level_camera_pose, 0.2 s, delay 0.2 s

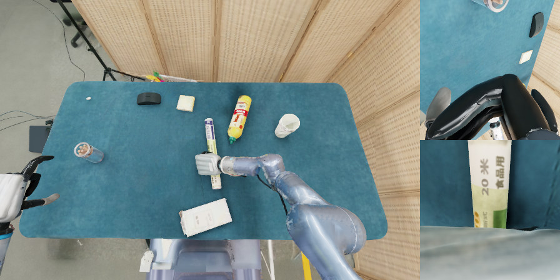R 18 731 186, 34 93 11, -93 35 -10, 44, tips -23 96 112, -40 132 131, -35 80 77, -48 80 63, -63 76 56. L -430 499 87, 49 74 47, 6 -56 82, 99, tips 19 73 129, 30 161 131, 34 76 83, 44 79 65, 61 78 58. Camera 754, 0 93 37, 100 0 0
R504683297534593511407535490044t500500500i500500500m500500500r500500500l500500500 L392625272549574547506444582099t500500500i500500500m500500500r500500500l500500500

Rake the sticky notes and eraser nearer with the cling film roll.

R503675296534593512407535491052 L407630272543578545524442578083t499506497i501493501
